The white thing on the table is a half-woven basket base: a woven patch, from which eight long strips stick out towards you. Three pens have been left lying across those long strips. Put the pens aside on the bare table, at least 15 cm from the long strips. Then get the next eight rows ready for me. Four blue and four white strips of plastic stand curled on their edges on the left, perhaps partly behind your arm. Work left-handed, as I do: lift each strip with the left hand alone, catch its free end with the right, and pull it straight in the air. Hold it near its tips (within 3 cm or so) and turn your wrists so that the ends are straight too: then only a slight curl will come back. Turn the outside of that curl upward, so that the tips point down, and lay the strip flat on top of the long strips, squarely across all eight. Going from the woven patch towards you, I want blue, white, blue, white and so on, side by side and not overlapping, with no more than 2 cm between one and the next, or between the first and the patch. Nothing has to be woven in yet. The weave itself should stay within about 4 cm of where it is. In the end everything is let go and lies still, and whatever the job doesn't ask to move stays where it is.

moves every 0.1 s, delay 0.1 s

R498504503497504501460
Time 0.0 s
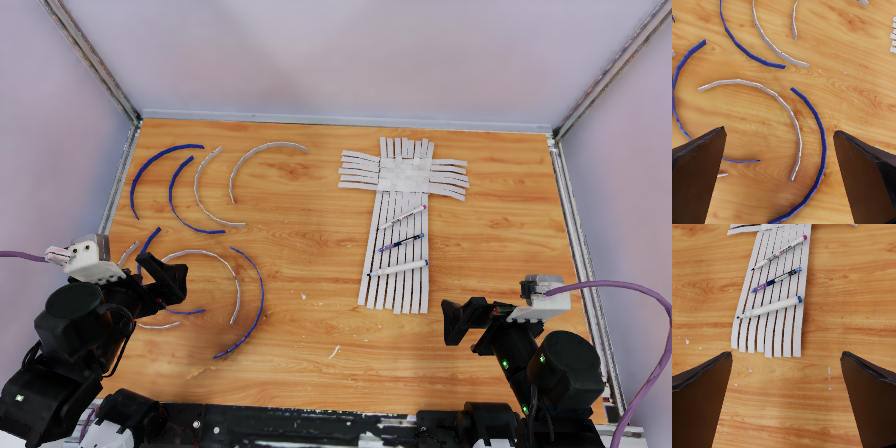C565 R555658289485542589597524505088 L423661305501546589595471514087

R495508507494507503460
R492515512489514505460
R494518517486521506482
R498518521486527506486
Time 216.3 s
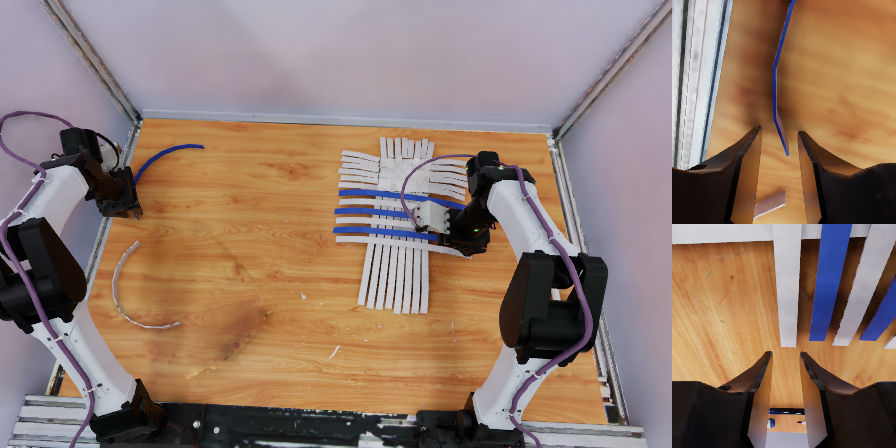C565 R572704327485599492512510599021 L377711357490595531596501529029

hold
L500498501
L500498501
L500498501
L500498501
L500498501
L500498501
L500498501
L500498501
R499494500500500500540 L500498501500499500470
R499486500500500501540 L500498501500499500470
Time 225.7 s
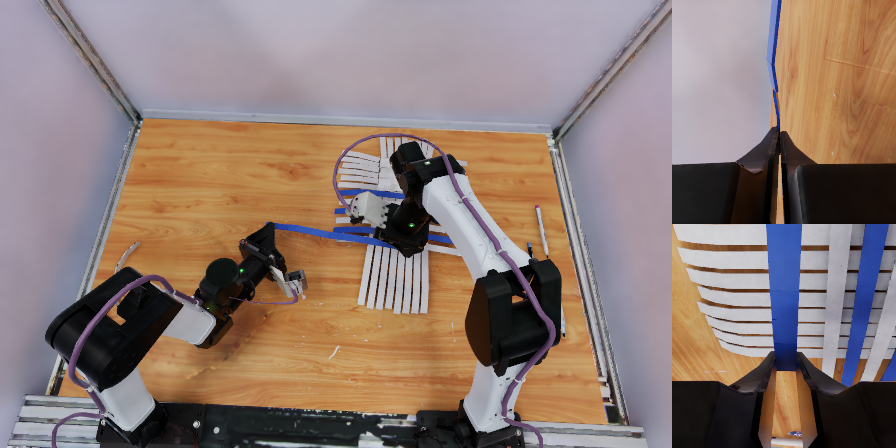C565 R538694322479597488519516597014 L468694339554520581504596473001

R573505488491494464490 L470486511509474525500
R578505488492493461490 L476487508509473529500
R580505488492492459490 L479487506509473531500
R579506485491495464490 L480490508507474525500
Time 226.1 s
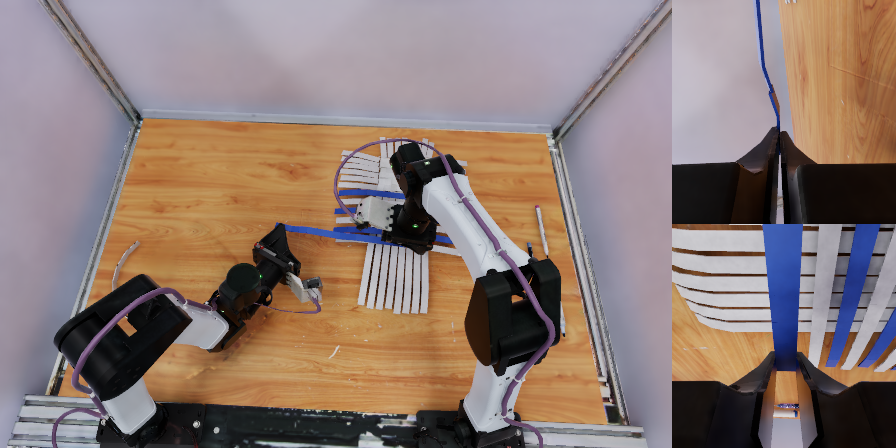C565 R545694324495599490516511598014 L474692338549523584485597482001

R577505485491496471490 L480492510506475518500
R576503485492498477490 L480495513504476512500
R576501485492499480490 L481498513503476509500
R576497484493499480490 L482501513502476508500
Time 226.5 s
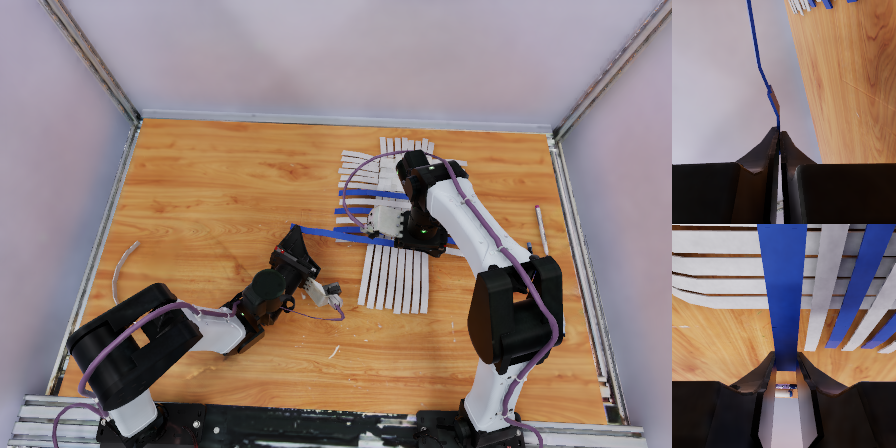C565 R554697323506599488515511598014 L483690336545523586474596488001

R576493485494499481490 L481500513502476507500
R565496488496499486490 L487502512502479502500
R554501491498499492490 L493505510501483498500
R545502491498499492490 L485506511501483498500
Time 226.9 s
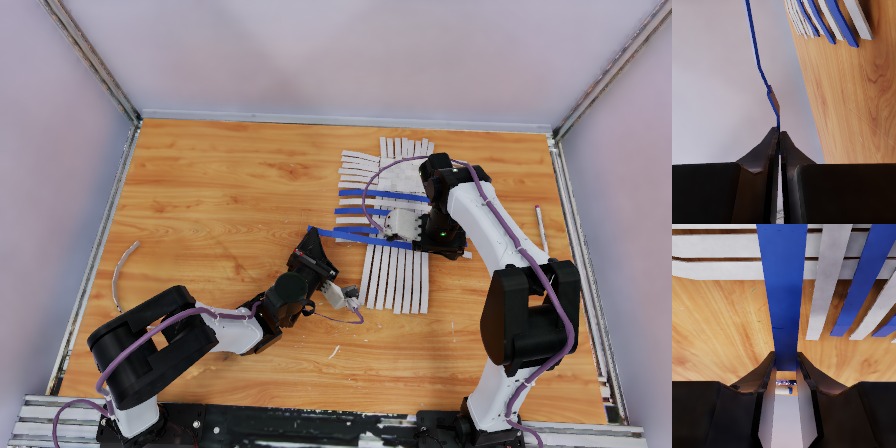C565 R564698322505599488514511598014 L493691334546524586472595489001

R536507493498500498490 L490507509501486494500
R528510495499500502490 L494505509501488491500
R525512496500500505490 L499503508502489489500
R522509495 L497499508502489491500
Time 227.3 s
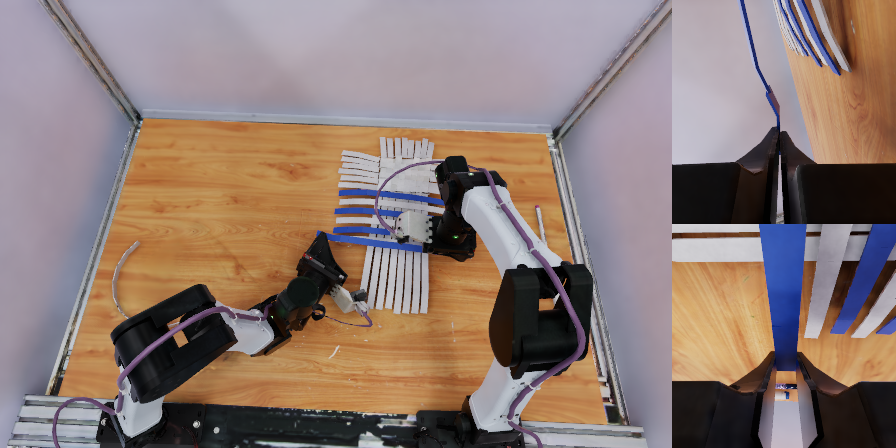C565 R568701321500599489513511599014 L497696333547524585475596486001

R516509498500500503490 L497498508502491489500
R511509499501500504490 L497497508502492488500
R509511498501500505490 L500498508502493488500
R508512497500501506490 L502499506502495488500
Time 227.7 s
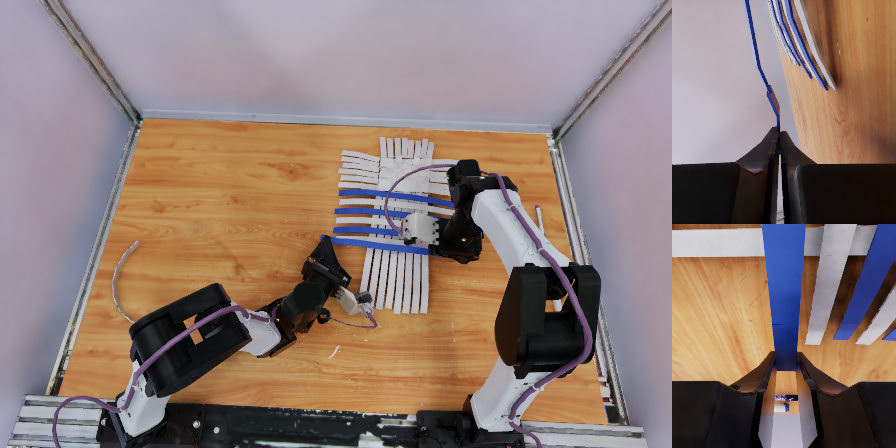C565 R569703321495599490512510599014 L498699333547523585480597485001

R508509498500500505490 L503495506502495489500
R507508498500500505490 L501493507502495489500
R506511497500500505490 L502494507502495489500
R506512496499501505490 L502495506502496488500
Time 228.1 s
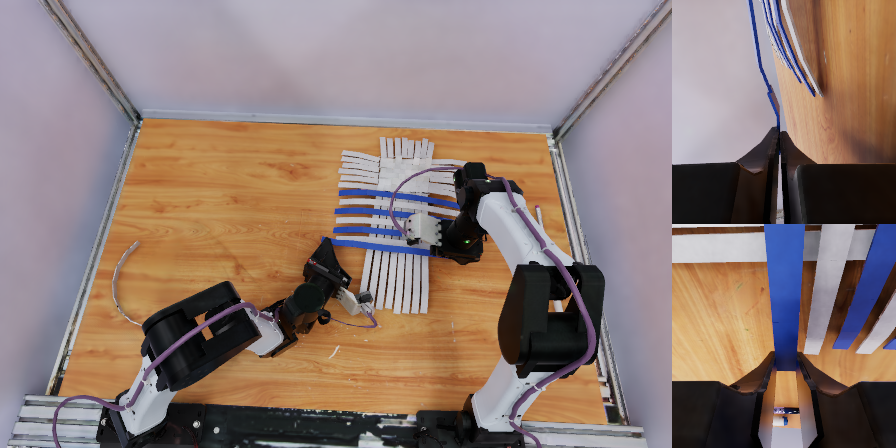C565 R569706321490599492512510599014 L498702333547522586484597484001

R505513496499500505490 L503497506502496488500
R505510496499500504490 L502495505502496490500
R506509496499500503490 L502491506503497491500
R506507496 L502488506503497492500
